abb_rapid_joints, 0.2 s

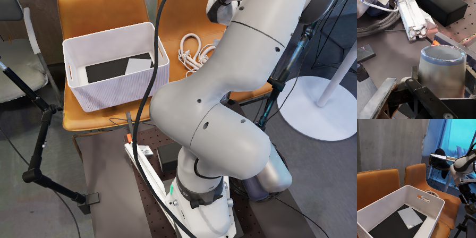R joints -53 46 24 -104 -12 93 12, 335 -191 127, -67 45 -58, 56 83 0, 64. Camera -288 136 940, 56 -15 -81, -27 -96 0
MoveAbsJ [-53.2,46.4,23.6,-103.8,-12.5,92.8,12.4], vmax, fine, tool0;
g_MoveTo 63.5;

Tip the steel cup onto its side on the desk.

MoveAbsJ [-58.0,31.9,26.4,-123.4,-13.8,111.4,10.7], vmax, fine, tool0;
g_MoveTo 23.2;
